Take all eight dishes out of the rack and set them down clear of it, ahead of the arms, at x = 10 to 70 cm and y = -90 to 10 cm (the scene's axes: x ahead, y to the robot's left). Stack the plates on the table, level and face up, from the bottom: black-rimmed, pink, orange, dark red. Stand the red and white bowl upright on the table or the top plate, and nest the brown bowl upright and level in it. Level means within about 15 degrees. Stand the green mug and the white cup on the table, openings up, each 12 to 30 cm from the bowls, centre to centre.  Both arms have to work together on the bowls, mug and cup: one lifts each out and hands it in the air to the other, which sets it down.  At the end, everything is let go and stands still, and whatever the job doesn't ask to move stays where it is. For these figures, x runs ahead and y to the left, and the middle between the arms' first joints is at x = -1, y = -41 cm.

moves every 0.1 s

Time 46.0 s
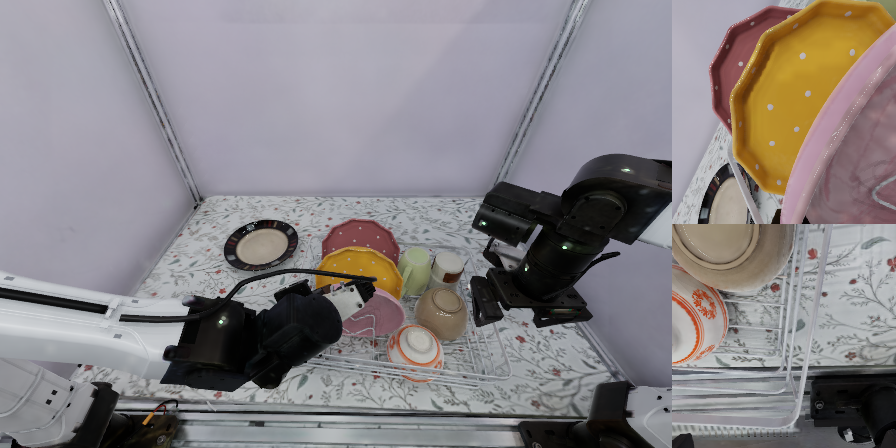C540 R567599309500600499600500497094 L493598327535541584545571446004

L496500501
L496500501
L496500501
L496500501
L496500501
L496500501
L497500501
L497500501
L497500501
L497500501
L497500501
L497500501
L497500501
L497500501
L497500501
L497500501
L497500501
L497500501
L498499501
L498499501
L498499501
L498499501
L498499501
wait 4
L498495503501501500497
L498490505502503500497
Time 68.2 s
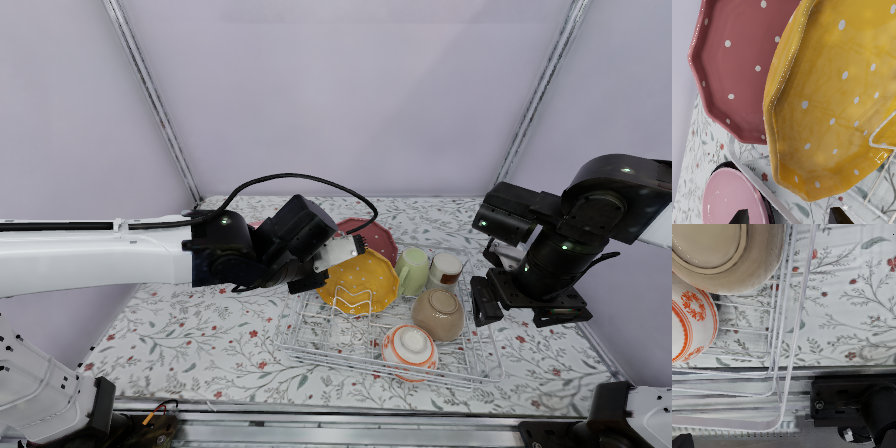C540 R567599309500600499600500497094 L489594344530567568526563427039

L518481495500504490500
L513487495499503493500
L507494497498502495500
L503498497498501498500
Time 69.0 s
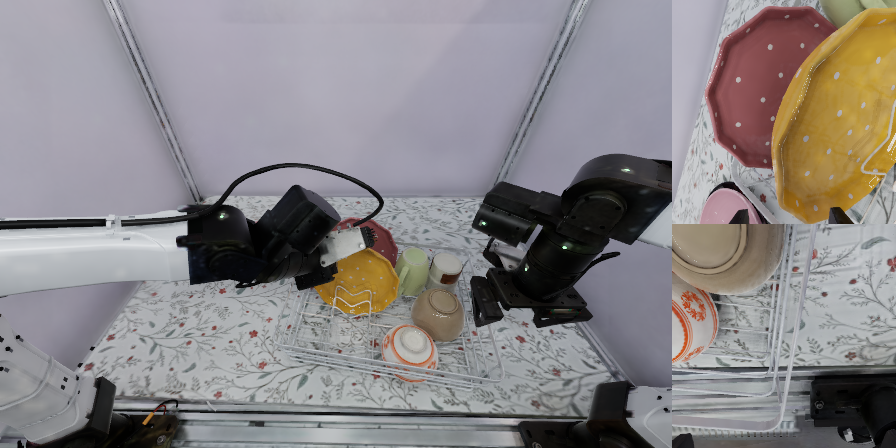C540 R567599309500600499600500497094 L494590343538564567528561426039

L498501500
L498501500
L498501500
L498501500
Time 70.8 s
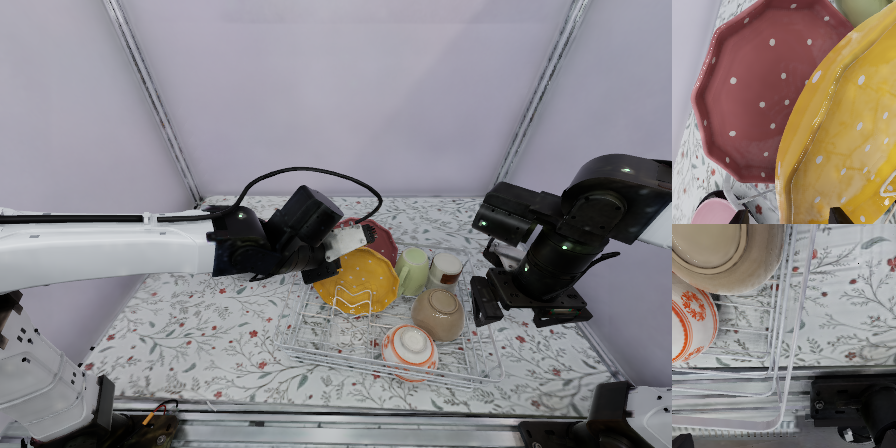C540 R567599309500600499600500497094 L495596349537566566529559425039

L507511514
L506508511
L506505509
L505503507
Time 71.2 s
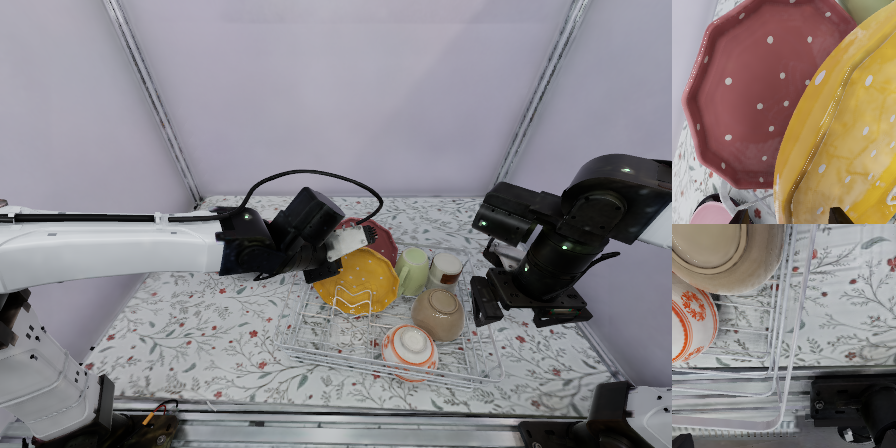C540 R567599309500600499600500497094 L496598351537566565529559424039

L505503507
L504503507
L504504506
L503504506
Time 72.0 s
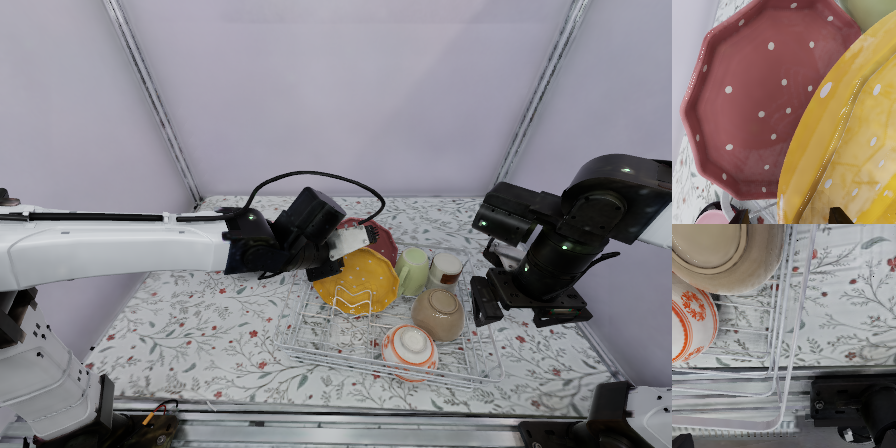C540 R567599309500600499600500497094 L497599353538565565528560425039

hold
hold
L499500500499500500461
L500500500499500500461
L500500500500500500478
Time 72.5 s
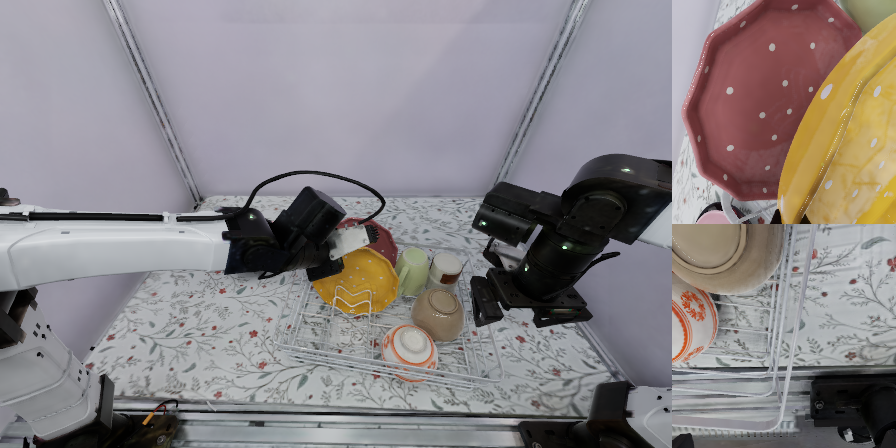C540 R567599309500600499600500497094 L497598353538565566528560425005

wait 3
L499492496505500500496
L498485492511500499496
L497474489516500498496
L495462488521499497496
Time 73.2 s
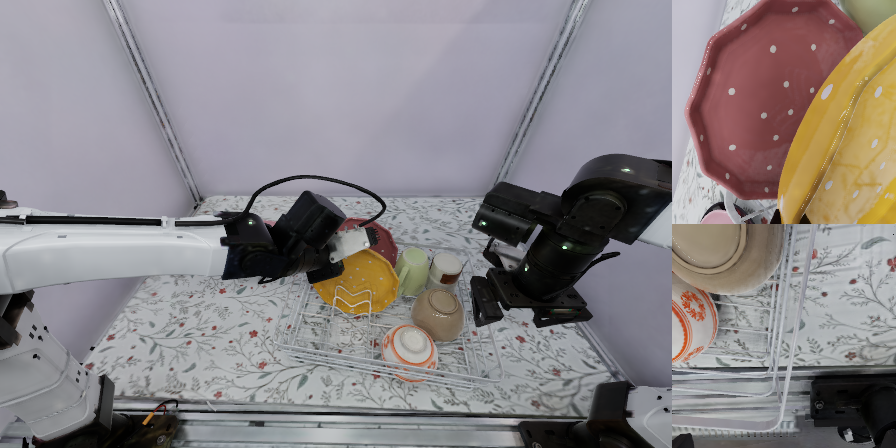C540 R567599309500600499600500497094 L497598352538562568527563427005

L494446490521499496496
L495432494520499495496
L496415499516498493496
L498423500513498491496
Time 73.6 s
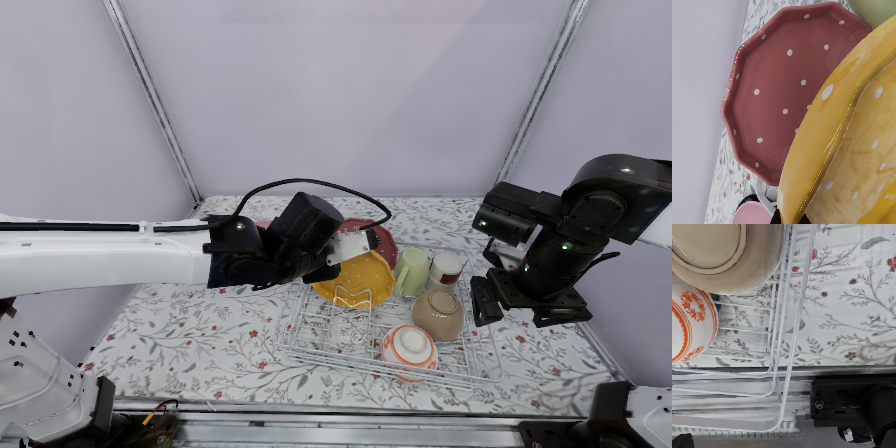C540 R567599309500600499600500497094 L496591350536557574521572434005

L501410502512498489496
L500425500510498488496
L495420501508496489496
L490415502506495488496
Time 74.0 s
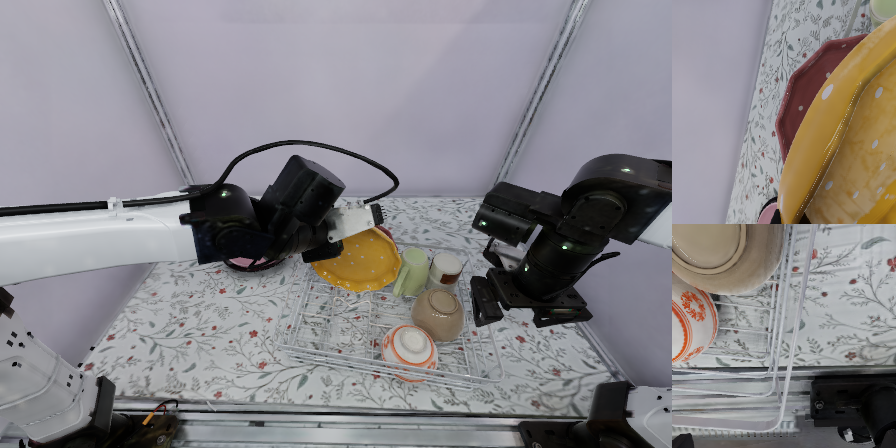C540 R567599309500600499600500497094 L497577350537554575522574436005

L490426501505495489496
L480436504501492486496
L468453506495489485496
L454466510489485484496
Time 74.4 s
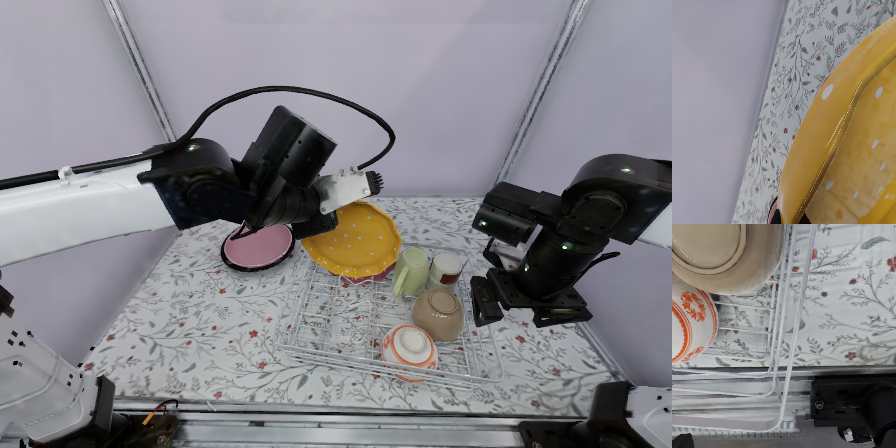C540 R567599309500600499600500497094 L493566351536556575526570434005

L447466512488483481496
L458464507492485479496
L460464505492486478496
L463465505492487476496
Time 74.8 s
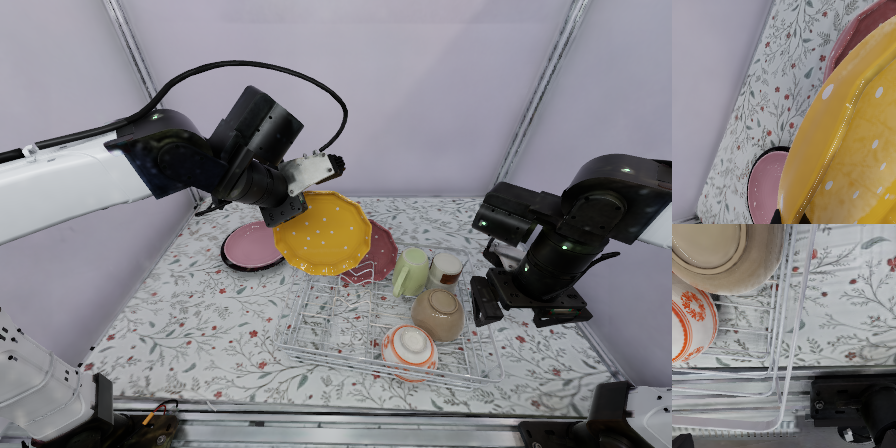C540 R567599309500600499600500497094 L478567355527566570540558429005

L471467505494489477496
L467471509493487478496
L467474510492486478496
L475474508494489479496
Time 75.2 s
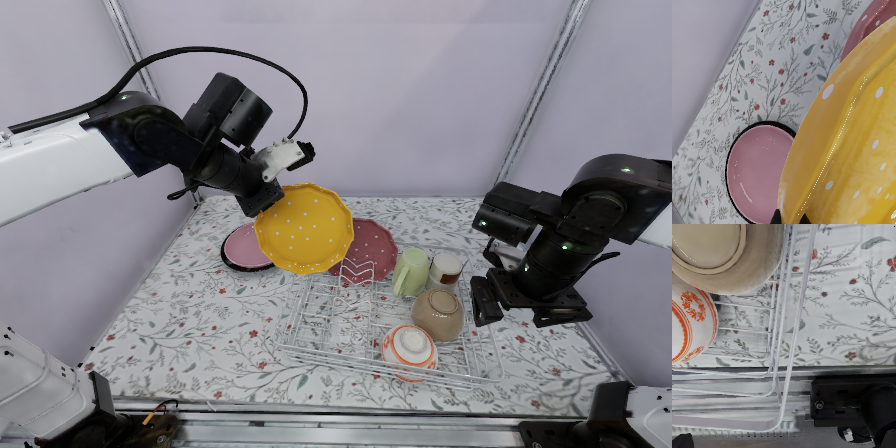C540 R567599309500600499600500497094 L467568359524573564555544429005

L472477510494488479496
L472479510493487479496
L479478507495490480496
L477481510495489480496
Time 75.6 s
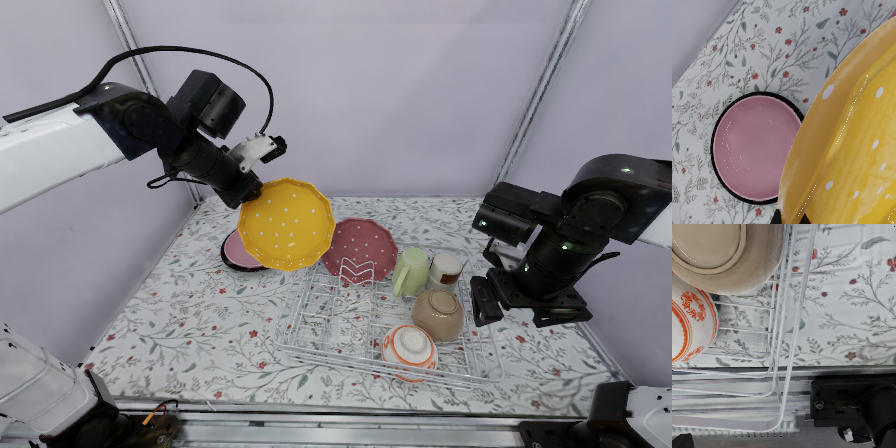C540 R567599309500600499600500497094 L456570364522579557567530433005

L478485512494489480496
L484485510495491481496
L482490513494489481496
L484495515492489481496
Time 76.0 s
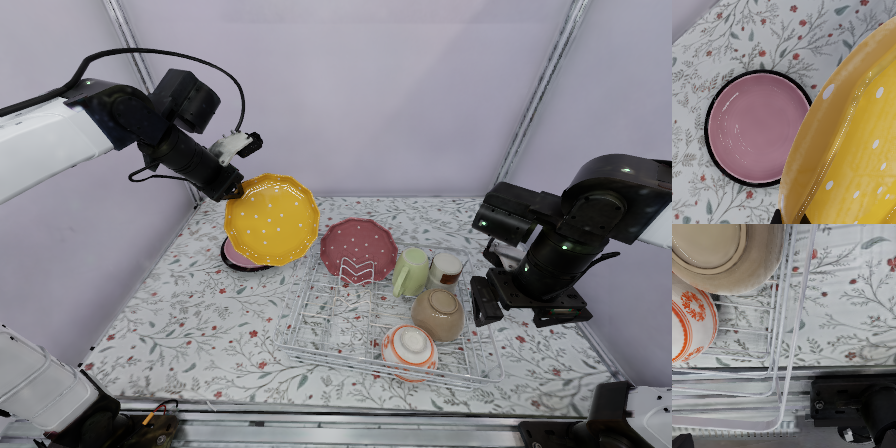C540 R567599309500600499600500497094 L446572367523583552578517439005

L491496514493491482496
L488502517491490483496
L488506518490490483496
L493502514492492483496
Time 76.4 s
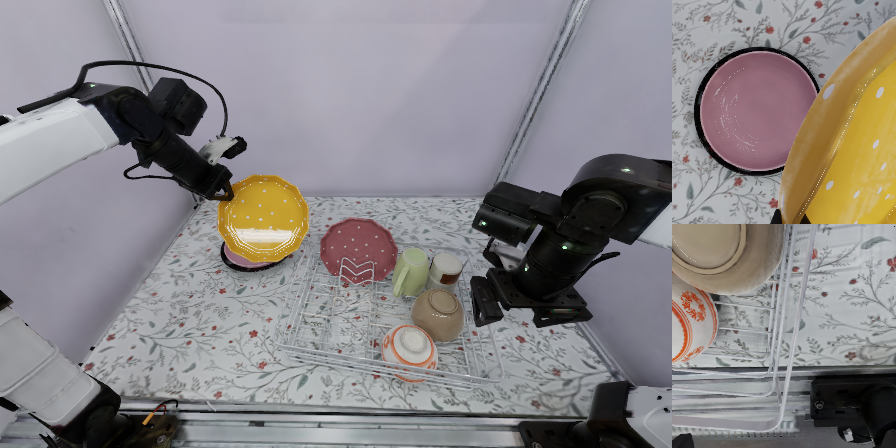C540 R567599309500600499600500497094 L437578372524587543586502449005

L491505516492491483496
L491507517491490482496
L497503514492493483496
L495508516491491482496
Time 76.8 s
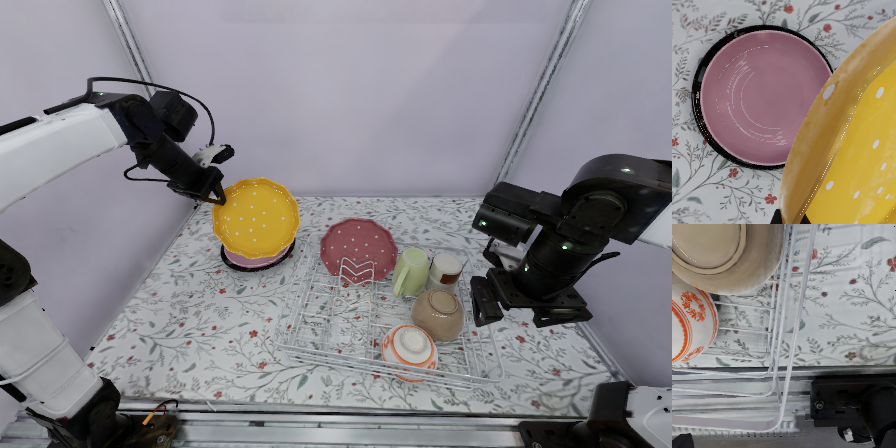C540 R567599309500600499600500497094 L431584377526589537591491458005

L494511516490490482496
L499507512491492483496
L498510514490491482496
L498513515489490482496
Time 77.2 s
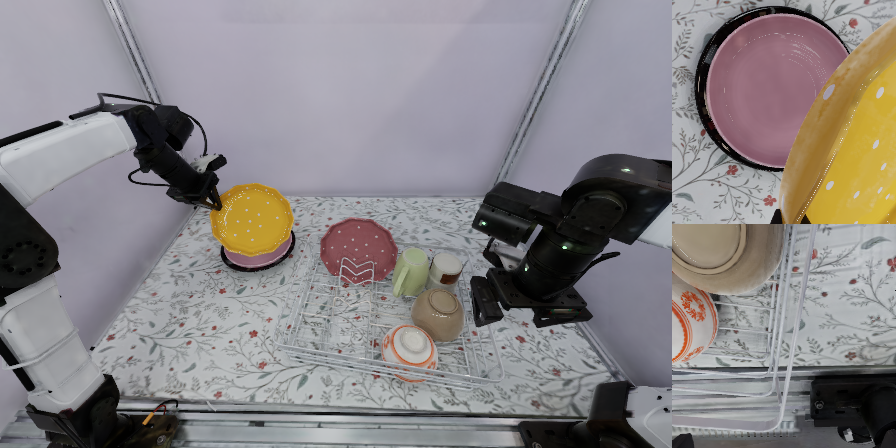C540 R567599309500600499600500497094 L424593382529592528594479472005

L502509511491492482496
L501513512489491482496
L501516512488490481496
L505510510490492482496
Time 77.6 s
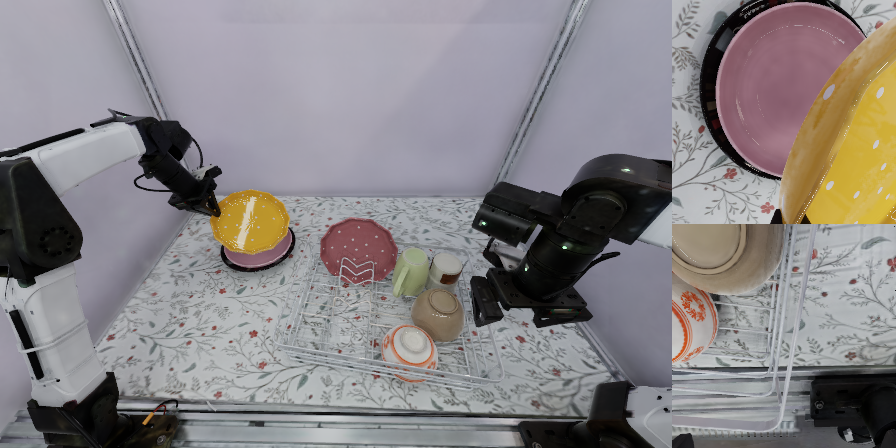C540 R567599309500600499600500497094 L419602387533592520594469486005

L505515510489490481496
L505518509487489481496
L509511507489491481496
L510515507489491481496
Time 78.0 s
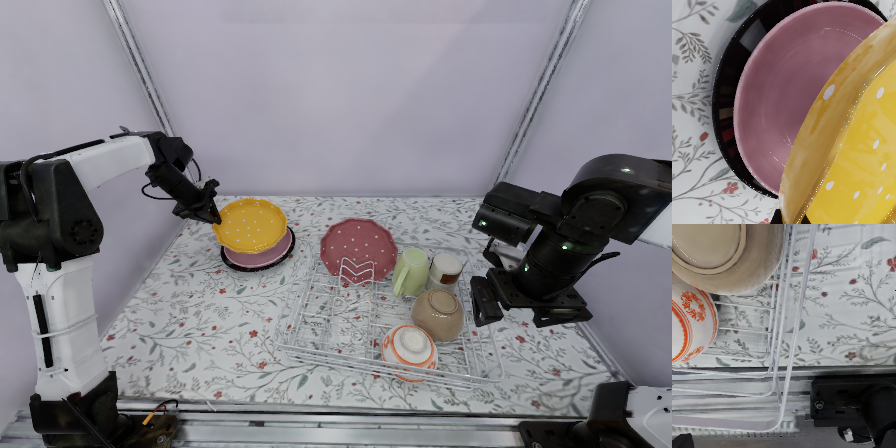C540 R567599309500600499600500497094 L416611391537592514593462499005

L512515503489491482496
L514511502491492482496
L516508502494494484496
L516504502497496485496
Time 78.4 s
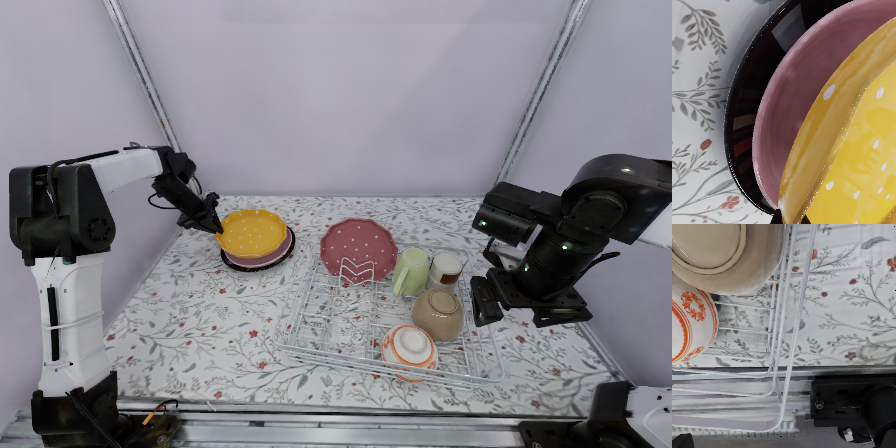C540 R567599309500600499600500497094 L414621392542591507590458511005

L517501502499497486496
L517501499498498486496
L517503496497498487496
L517504494496498487496
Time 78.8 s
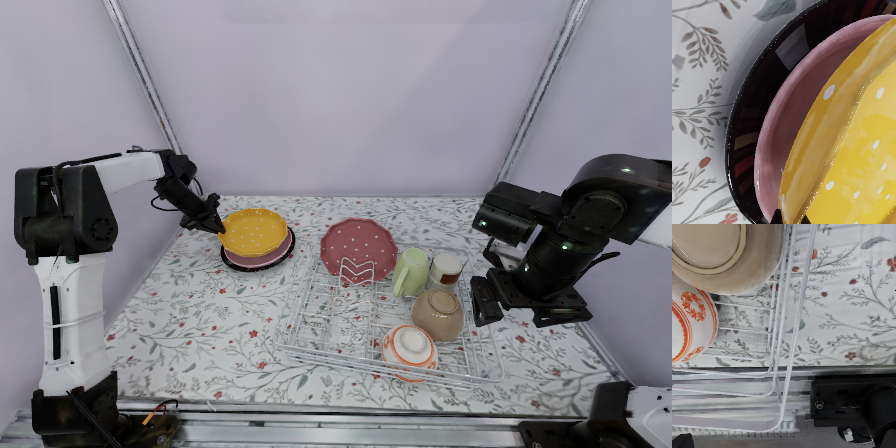C540 R567599309500600499600500497094 L414623394543590509589456512005

L517504493496499488496
L516503493497499488496
L516503493498499488496
L517502492498499488496
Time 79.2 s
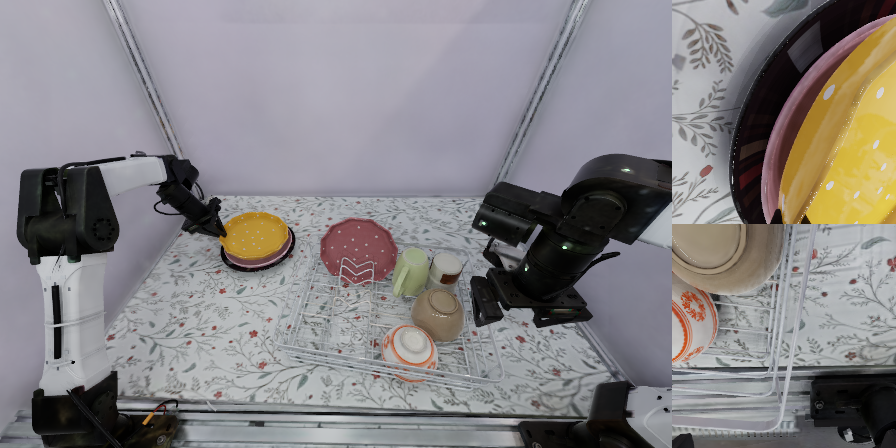C540 R567599309500600499600500497094 L414626394543590508589456513005

L517498493498499488496
L516493495498500488496
L516491495499500488496
L516491495499500488496
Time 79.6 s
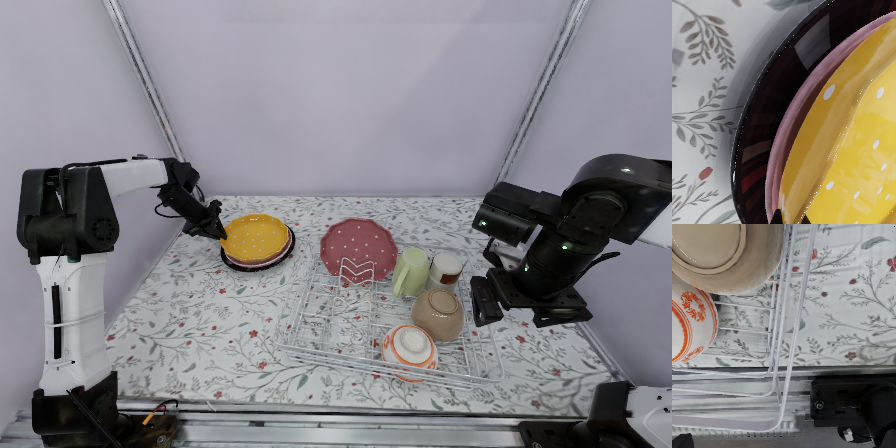C540 R567599309500600499600500497094 L414628393544590508589456514005

L516491495499500488496
L515492495499500489496
L513492495499500490496
L511492496499500492496
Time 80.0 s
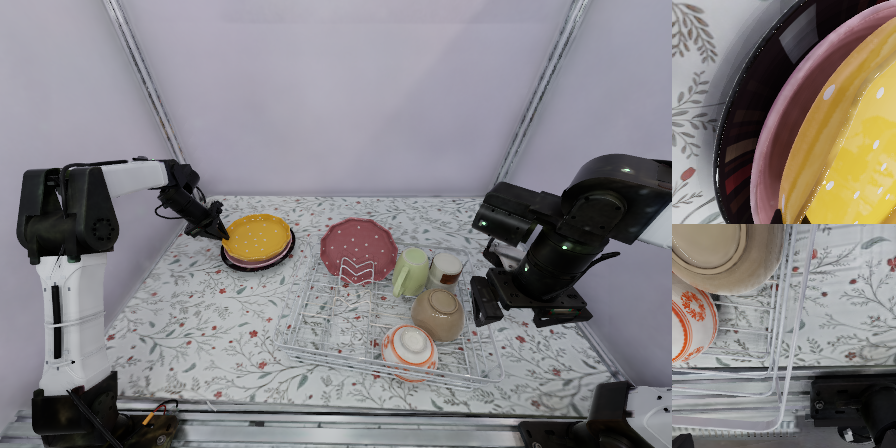C540 R567599309500600499600500497094 L416627393549587507586451515005

L508492498500500494496
L506492499500500496496
L503494499
L501495499
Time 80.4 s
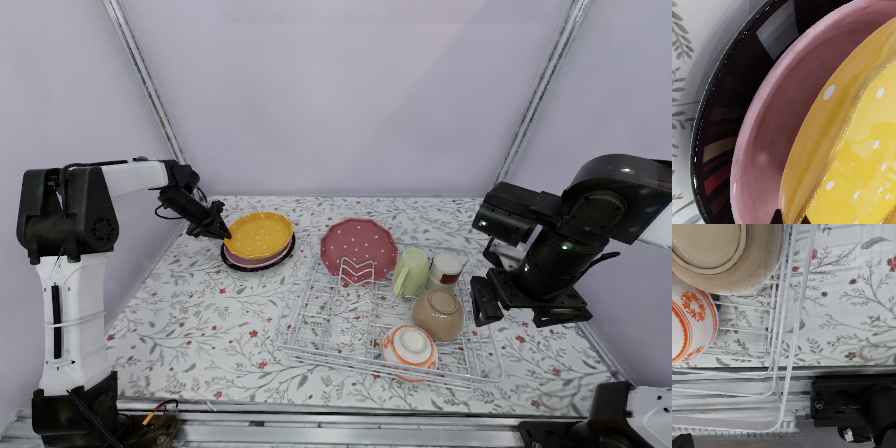C540 R567599309500600499600500497094 L418627393553585507583447515005

L500496499
L499496499
L499497500
L499496501
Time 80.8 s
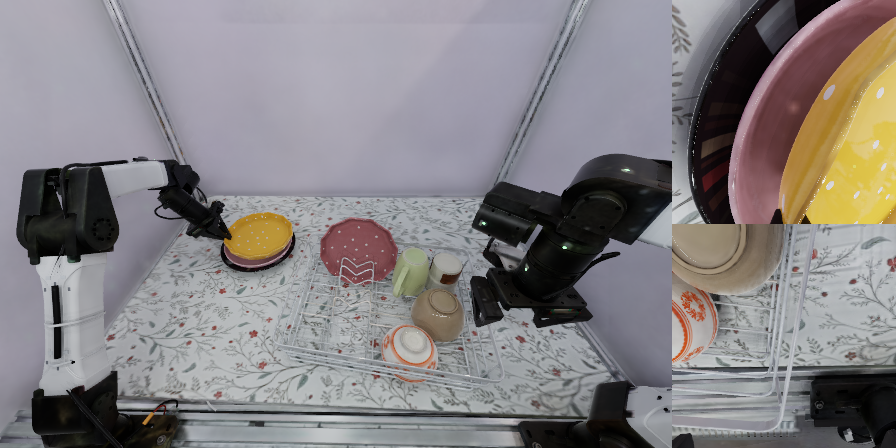C540 R567599309500600499600500497094 L418626392553585506583447516005

L499497501
L499497502
L499497502
L499497502
L499497502
L499497502
L499497502
L499497502
L499497502
L498503502
L497507501
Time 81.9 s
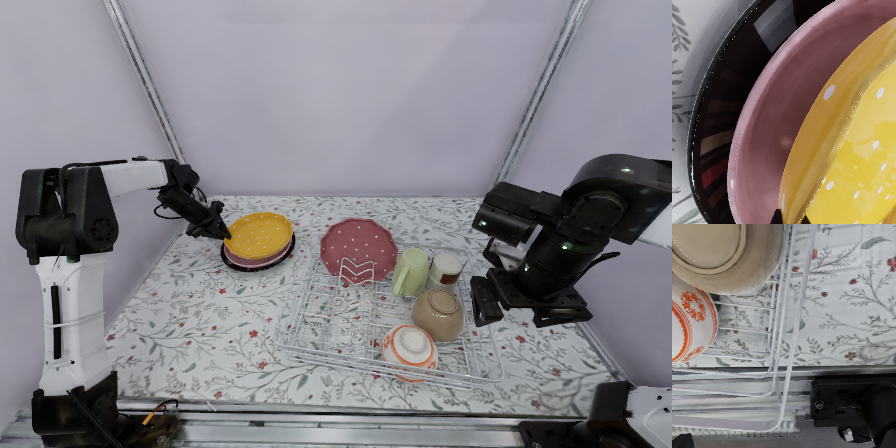C540 R567599309500600499600500497094 L418626392553585506583447516005

L496510501
L496513501
L496516499
L497519497
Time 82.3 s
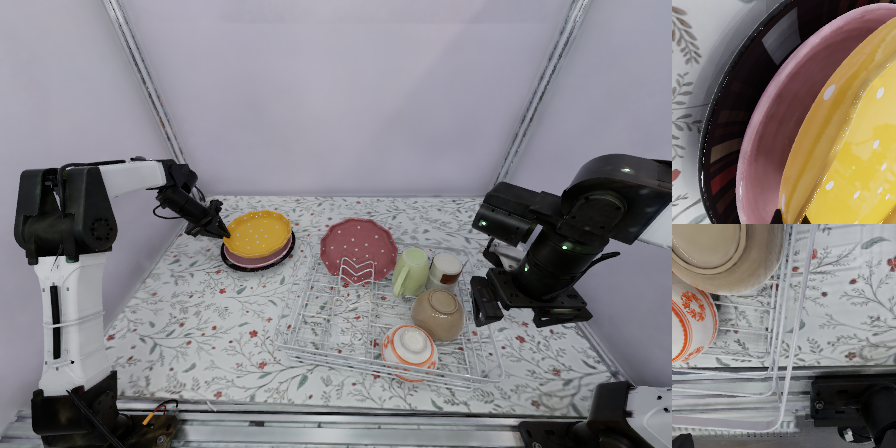C540 R567599309500600499600500497094 L417626393553585508583447515005

L498521496
L498521495
L498520496
L499519496
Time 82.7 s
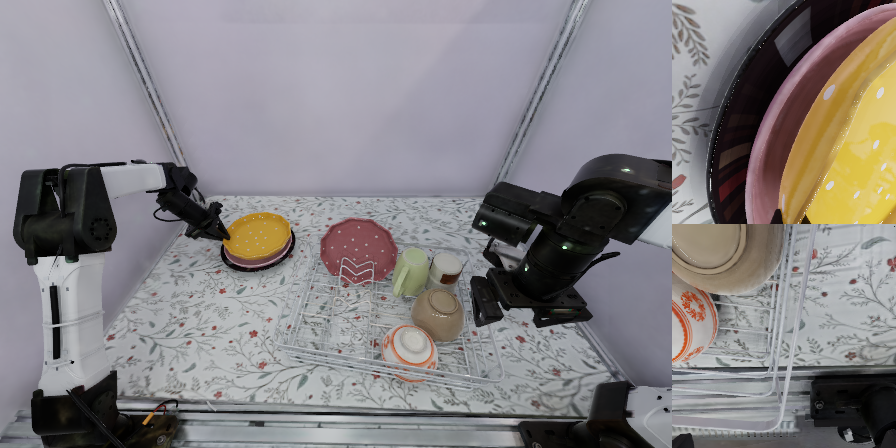C540 R567599309500600499600500497094 L416628393553585509583447516005

L499517496
L499517496498501501514
L500517495497501501514
L500517495497501501512
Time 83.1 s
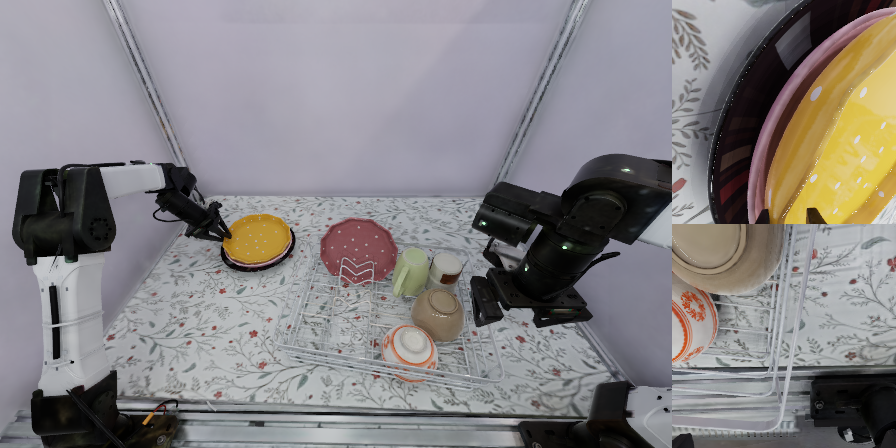C540 R567599309500600499600500497094 L416628393554584510582445516017

L499517494497501502500
L500516494497502502500
L500513495497501502500
L499511496497501503500
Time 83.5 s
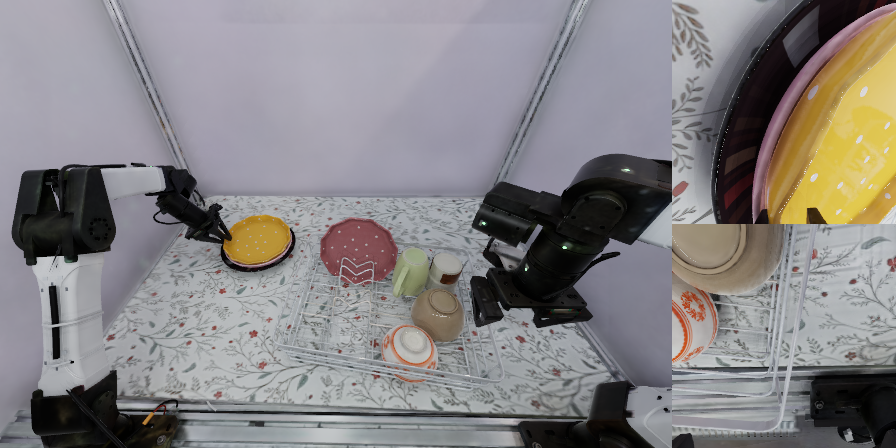C540 R567599309500600499600500497094 L416629393554584509582445515018

L498511497497500503500
L497510497497500503500
L497510497497500502500
L497510497497500502500
L497509497497500502500
L497508497498500502500
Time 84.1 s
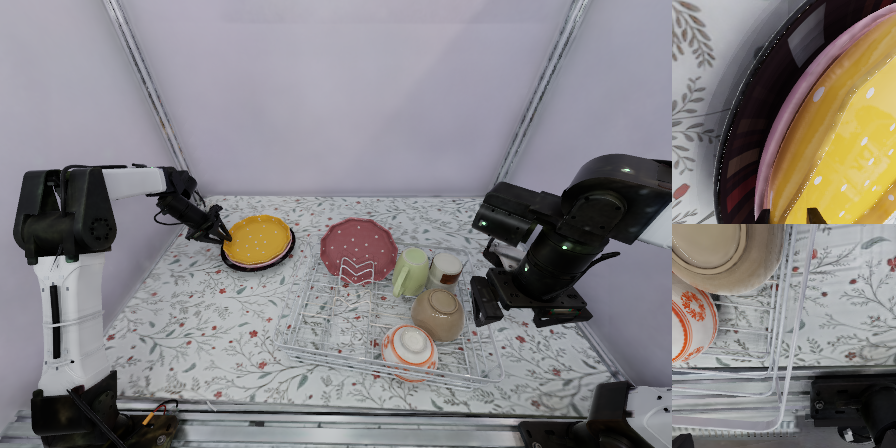C540 R567599309500600499600500497094 L416630393554584509582445515018

L497506497
L498506498
L498506498
L498506498
L498505498
L498505498
L499505498
L499504498
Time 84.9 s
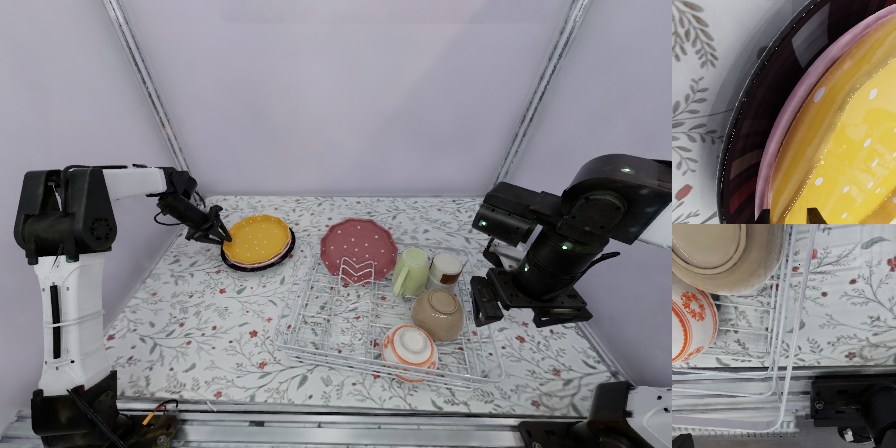C540 R567599309500600499600500497094 L416631393554584509583446515018

L499503498
L500503498
L499503498
L490487496
L481470494
L482456493502503503500
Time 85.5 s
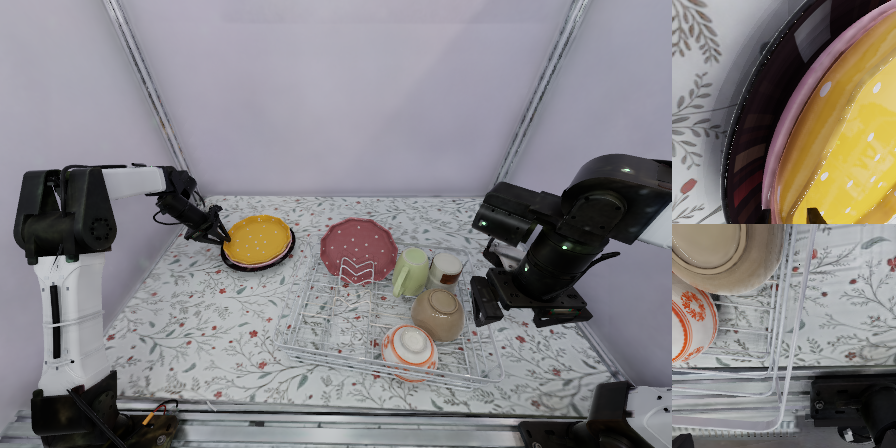C540 R567599309500600499600500497094 L414630392552585507584448515018

L485445492506505504500
L504440493513510505500
L521434493520514506500
L534428495526517507500
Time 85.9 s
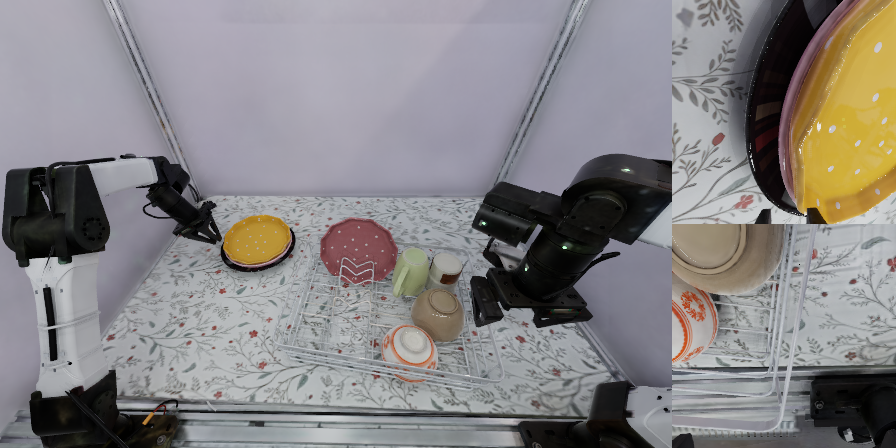C540 R567599309500600499600500497094 L412623387546589504589454507018

L544430494528519507500
L547438496528519507500
L544447498527518507500
L529458502522512504500
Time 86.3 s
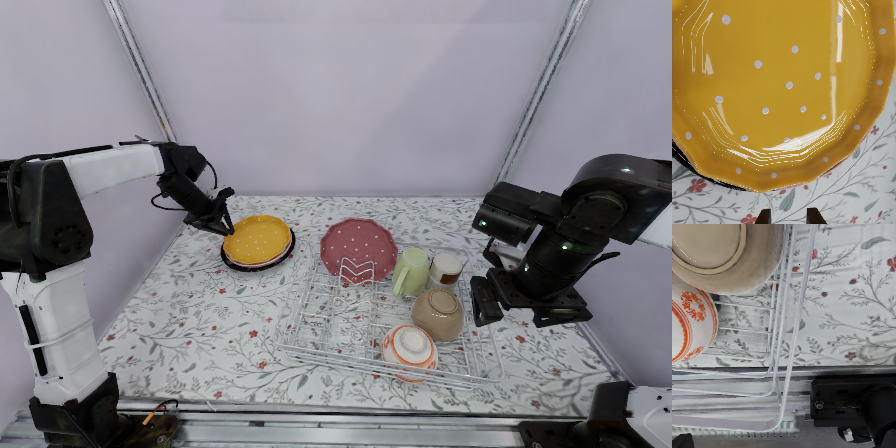C540 R567599309500600499600500497094 L426613383538592511591464481018

L529457503523512504522
L532455503524513504522
L527457503522510502515
L534453502524513502500
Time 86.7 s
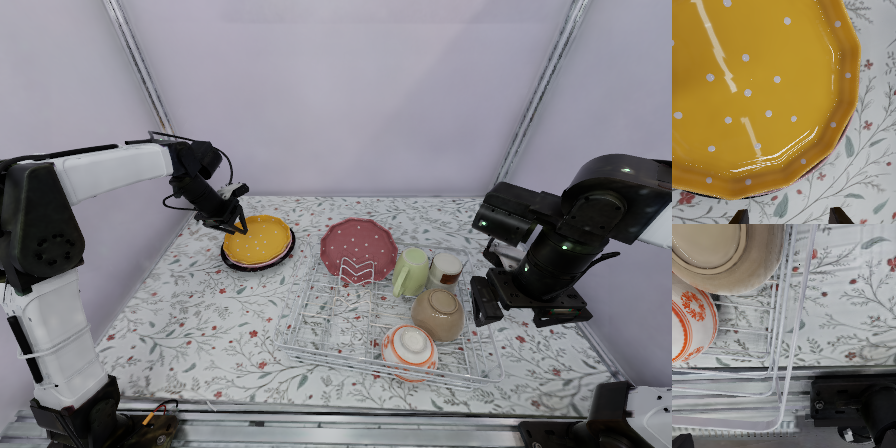C540 R567599309500600499600500497094 L433611381533593516591473468039

L538452501525514502500
L531456502522511501500
L535455501523512502500
L538454501525513502500
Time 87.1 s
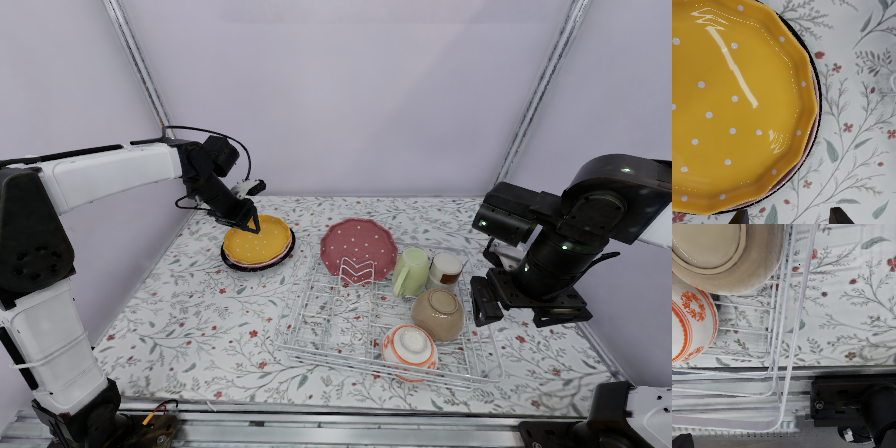C540 R567599309500600499600500497094 L443607378529593524586485451039

L531457502522511501500
L536455500523513501500
L538454500524513501500
L531457502522511499500
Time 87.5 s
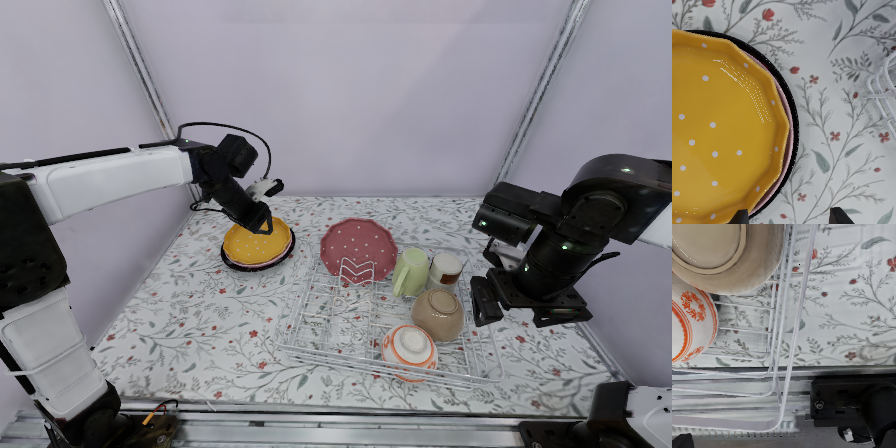C540 R567599309500600499600500497094 L453604376526591531579499439039

L536455500523512499500
L539454499524514500500
L533455501522511498500
L537455499523513499500
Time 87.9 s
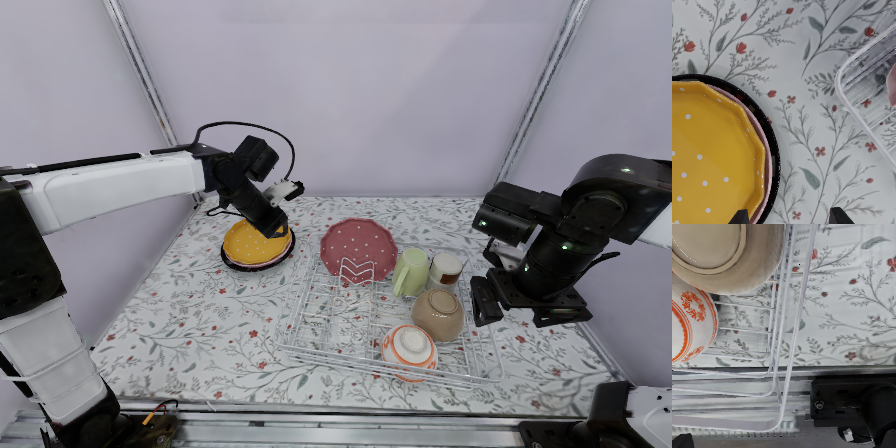C540 R567599309500600499600500497094 L462603374525589538570510430039

L540454498524513499500
L533455501521511498500
L537454499522512498500
L540455498523514498500
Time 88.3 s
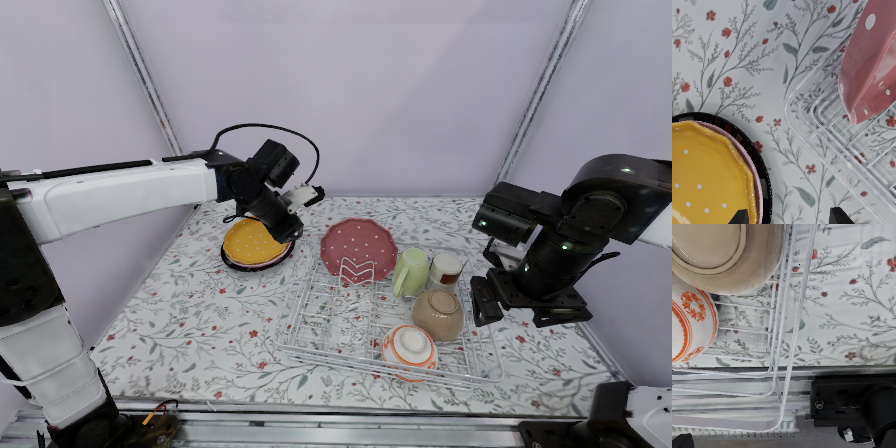C540 R567599309500600499600500497094 L472601371524586546557525422039

L534456501521511497500
L538457500521512497500
L538460500520512497500
L537462501519511497500
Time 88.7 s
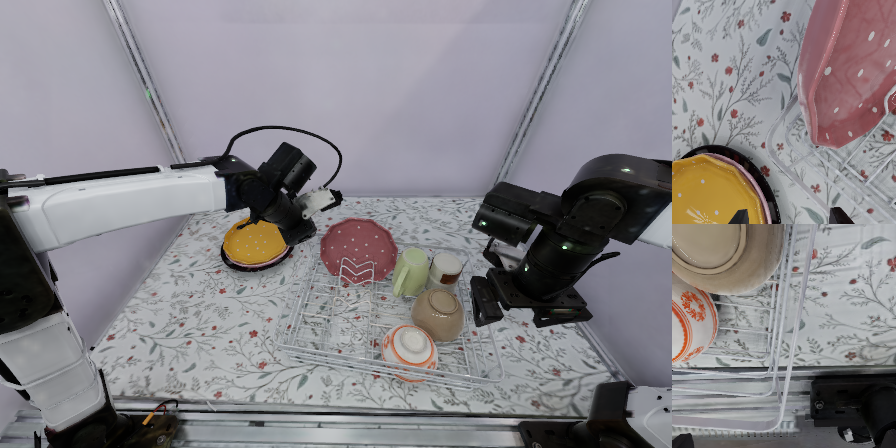C540 R567599309500600499600500497094 L481598368526580553545539420039

L536464501518510496500
L533467503516509496500
L530466505515508495500
L527465505514507494500
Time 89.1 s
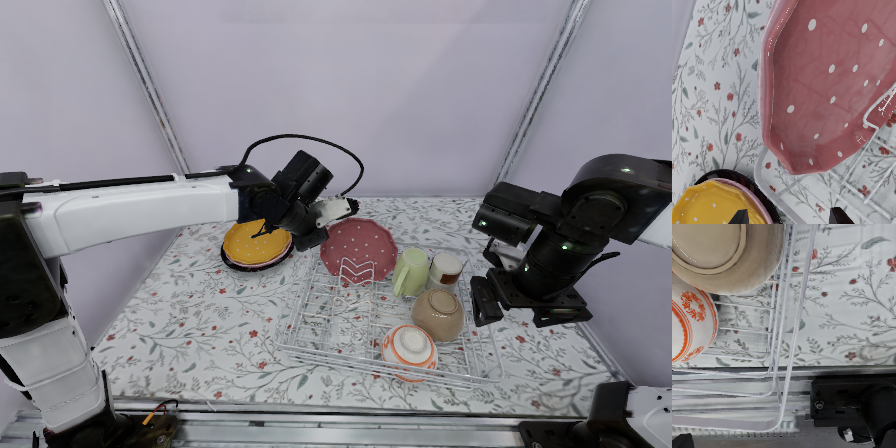C540 R567599309500600499600500497094 L487598367527578557535547419039

L525464505513506493500
L522462505511504491500
L522462505511504491500
L522463505510504491500
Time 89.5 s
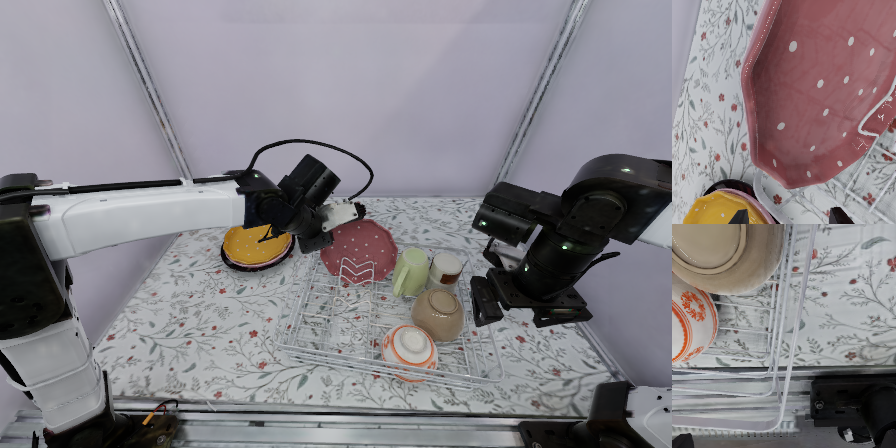C540 R567599309500600499600500497094 L490599366527576560529553420039

L523463504510504491500
L523462504510504490500
L521460505509503489500
L518459506509502488500
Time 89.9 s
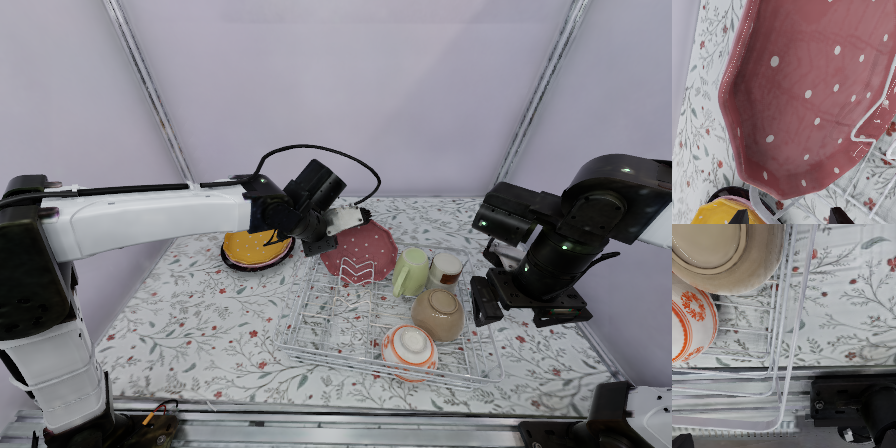C540 R567599309500600499600500497094 L492599365527575561525555421039

L516459507508502488500
L515460507507501488500
L515460506507501488500
L515461506507501488500
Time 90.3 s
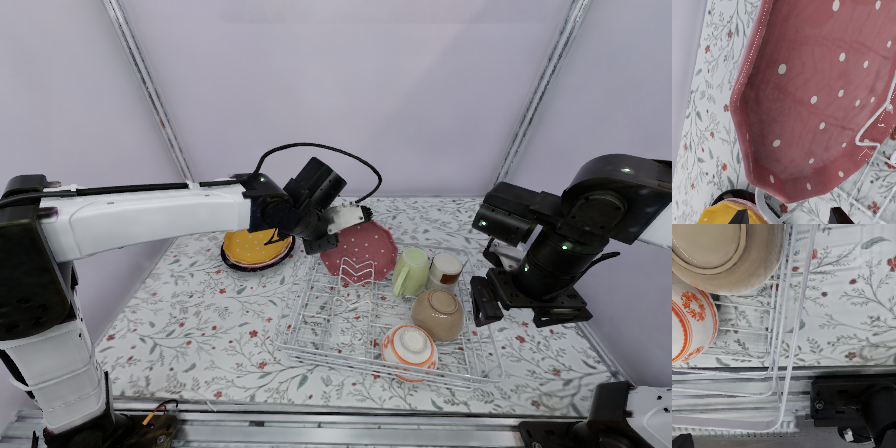C540 R567599309500600499600500497094 L493597366529573562526556422039

L513464505506501489500
L509473502504501491500
L504482499502501494500
L502488497501501496500
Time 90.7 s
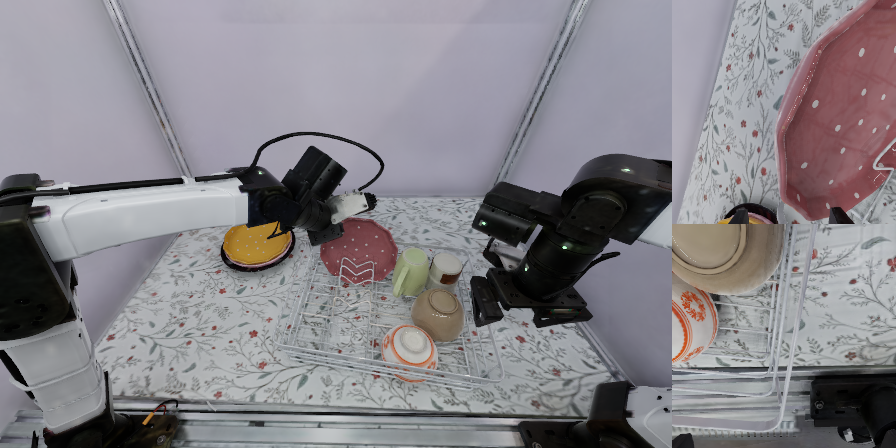C540 R567599309500600499600500497094 L496592368533568565530558424039

L500490496
L500493497
L500498498
L500503499
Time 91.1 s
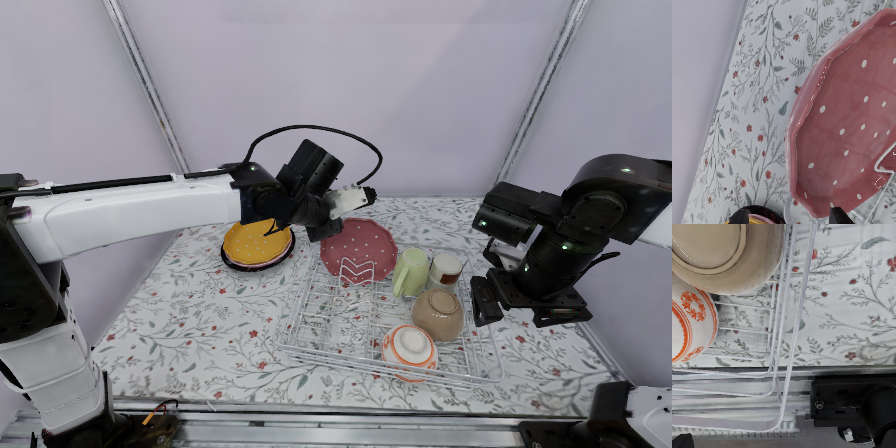C540 R567599309500600499600500497094 L496588368535566566531559425039

L500505500
L499505500
L499505500
L499505500
L499505500
L499505500
L499504500
L499504500
L499504500
L499504500
L499504500
L502512508
L505519513
L507524517498500501500
L508526518
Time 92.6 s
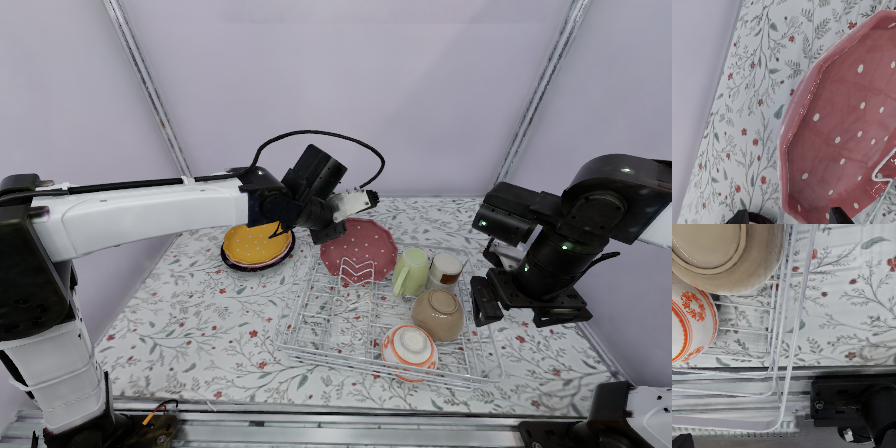C540 R567599309500600499600500497094 L498592369535567565530557424039

L505522518
L503511517
L504504516
L505503514
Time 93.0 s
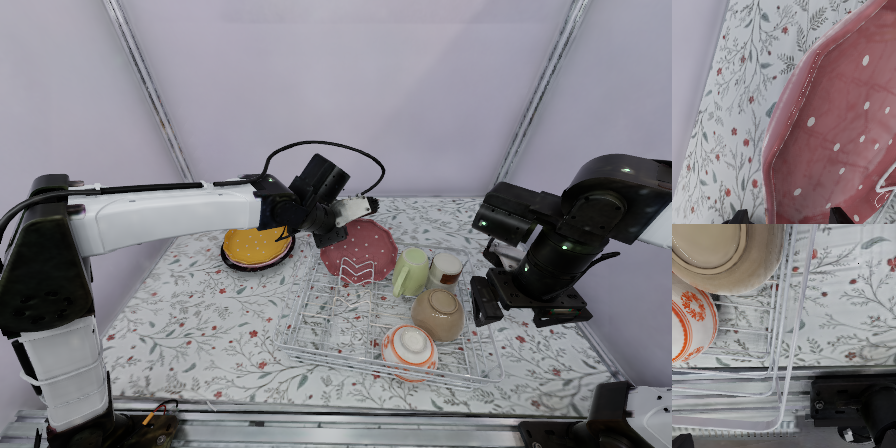C540 R567599309500600499600500497094 L498597371535569564530556423039

L505505514501502500500
L504505515
L504504515
L504501515
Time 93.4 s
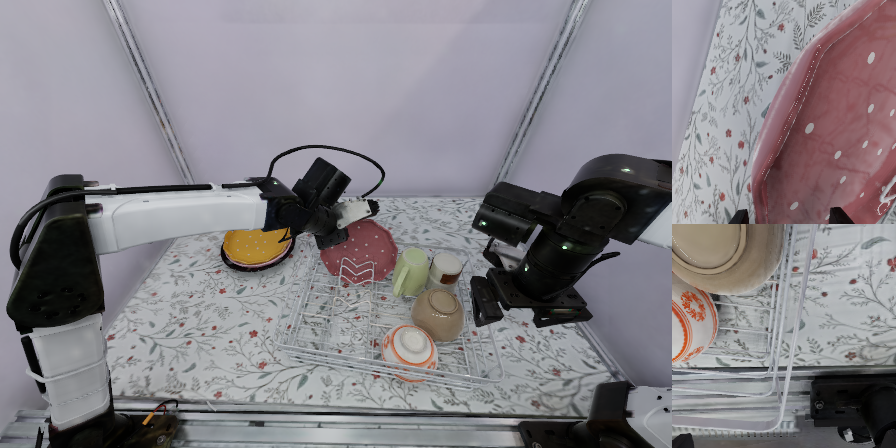C540 R567599309500600499600500497094 L499601373535570563530555422039

L504498512503501500500
L504496510503501500500
L503495509503501500500
L503495509
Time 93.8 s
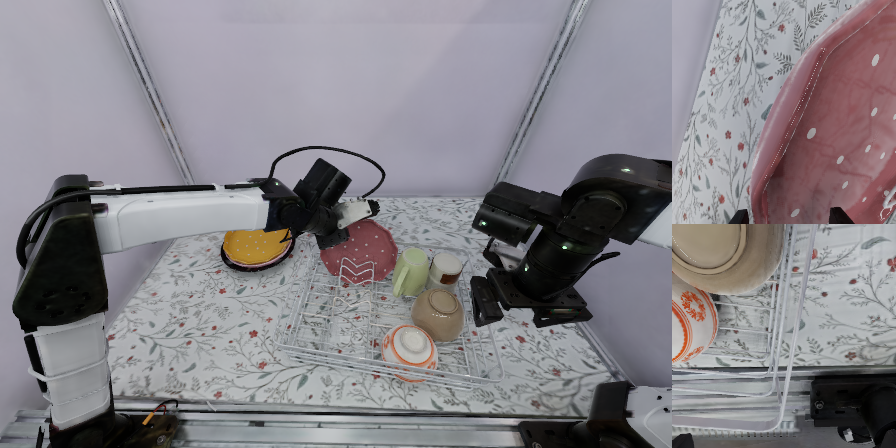C540 R567599309500600499600500497094 L500601374535570563530555422039

L502495509
L502496508
L500498506
L499500503
